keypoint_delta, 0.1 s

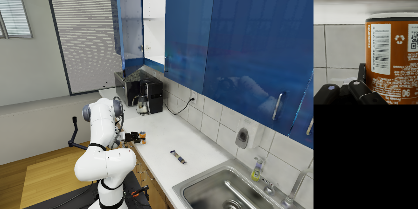R -114 882 1241, 93 18 31, -32 1 95, 58. Camera 941, 0 42 91, 100 0 0

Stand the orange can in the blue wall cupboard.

R499500500487497536514496460
